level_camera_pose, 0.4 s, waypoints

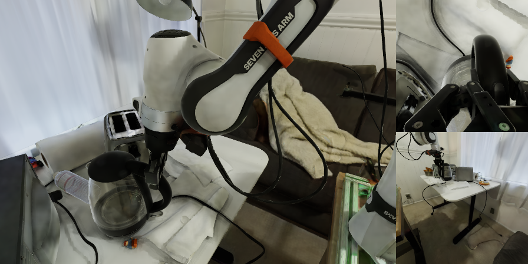R -101 387 413, -17 98 3, -11 1 -99, 37. Camera 551, 1 51 86, 100 -1 0
R475597353483598503489501401037

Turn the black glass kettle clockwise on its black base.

R474597348483598505472500404000
